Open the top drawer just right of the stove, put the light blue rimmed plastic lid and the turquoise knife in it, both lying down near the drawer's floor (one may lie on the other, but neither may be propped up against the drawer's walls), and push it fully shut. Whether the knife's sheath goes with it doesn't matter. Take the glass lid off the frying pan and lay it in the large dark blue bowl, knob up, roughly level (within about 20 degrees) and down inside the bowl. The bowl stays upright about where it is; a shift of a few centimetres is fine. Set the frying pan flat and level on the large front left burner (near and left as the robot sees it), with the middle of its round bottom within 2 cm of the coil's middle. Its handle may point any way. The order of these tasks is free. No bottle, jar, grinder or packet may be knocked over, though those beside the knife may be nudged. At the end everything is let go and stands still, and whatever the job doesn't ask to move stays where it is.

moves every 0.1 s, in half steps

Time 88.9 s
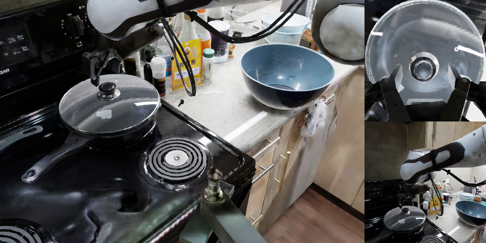C539 R450618440477596514556501583071e562537362

R505514497
hold
R501494497
R501494497
R501496497
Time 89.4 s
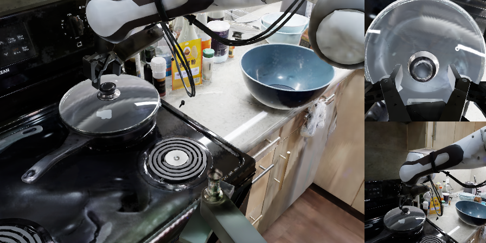C539 R450619440479597514555500584071e562539362

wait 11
R504500500
R504500500
R503510501
R503520501
R501528502
R497532504
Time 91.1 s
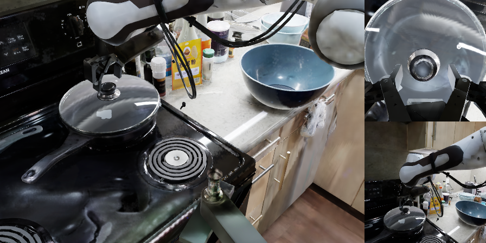C539 R451621439480597513555500583071e561539362

R492534507
R489534509
R487530510
R485526511503500505500
R484520511503500505460
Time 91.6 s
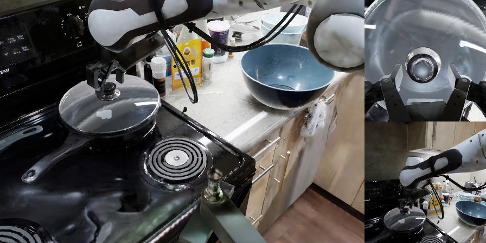C539 R452625439481597513555500583070e561540363

R483514510503500505460
R483512510504500507460
R483510510504500507460
R486510512503500505460
R489512513503500505460
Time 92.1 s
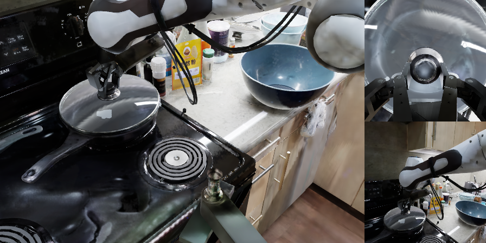C539 R451625438481597513555500583046e561540362

R489510513503500505460
R489510513503500505460
R492510511
R493510508
R495510507
R495510507
R505492502
R514472497
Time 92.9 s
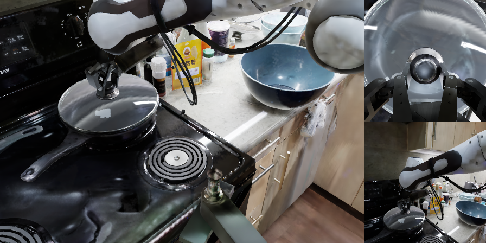C539 R450625439479597514555500583046e561540362

R526446490
R538418486
R566410491500504500490
R589410496499506498490
R597420501499508498490
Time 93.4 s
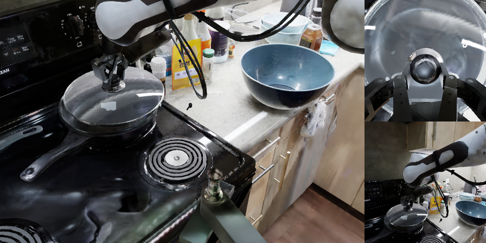C539 R456619440479597515557499582046e565532361

R603436504498508501490
R607448507498510501490
R610454508498510501490
R585458501498508501490
R584456499499508503490
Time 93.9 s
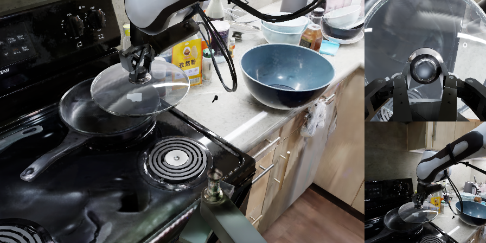C539 R473616445482597517563499578046e572520359

R585454501499508503490
R594452505499510503490
R576452501497508504490
R578452505498508505490
R582452507498508505490
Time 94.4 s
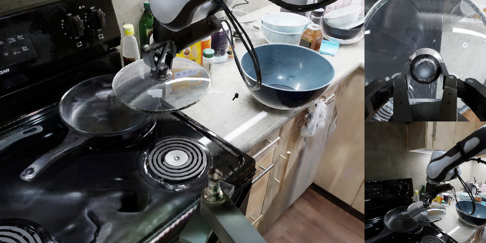C539 R487615448483597518568498573046e578513358

R591452511498510505490
R572454506498506505490
R573454507498506505490
R576454508499506507490
R586454514499508507490
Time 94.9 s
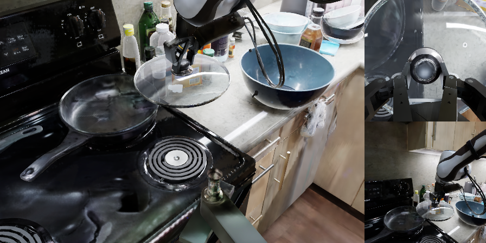C539 R501615452485597519573498568046e584509357

R567456509499504507490
R570456511498504505490
R571456513499506507490
R580456520499506507490
R561456514499504507490
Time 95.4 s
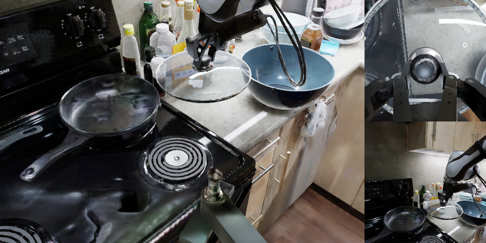C539 R516614458487597520577497563046e589505357

R564458517499504507490
R566458520499504507490
R575460524499506507490
R558458518499504507490
R560458521500504509490
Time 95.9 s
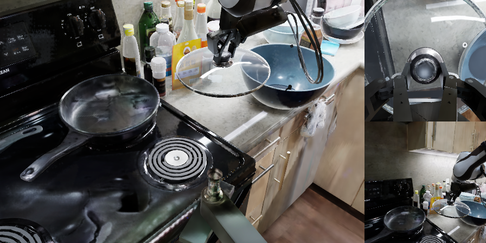C539 R529614463489597521581497558046e593504358

R562460525500504509490
R571460529500504509490
R556460522499502507490
R559460524499502507490
R560460526500504509490
